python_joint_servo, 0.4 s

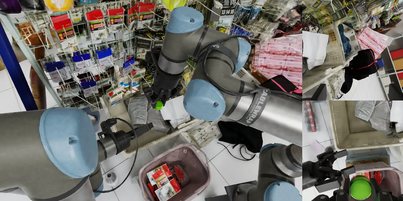R joints -34 -93 -88 -88 99 45, 369 -7 708, -10 9 -99, 18 -98 -11, 32. L joints -90 -115 -155 53 32 -36, 351 24 547, 43 -85 -29, -19 -41 89, 88. Camera 65 124 1239, 51 -17 -84, -17 -98 9
right.servo_j([-0.595, -1.628, -1.539, -1.532, 1.726, 0.794])
right.gripper.move(0.032)
left.servo_j([-1.568, -2.010, -2.707, 0.924, 0.552, -0.635])
left.gripper.move(0.088)

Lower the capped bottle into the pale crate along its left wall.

right.servo_j([-0.513, -1.670, -1.507, -1.542, 1.595, 0.881])
right.gripper.move(0.000)
left.servo_j([-1.399, -1.841, -2.748, 0.156, 0.661, -0.617])
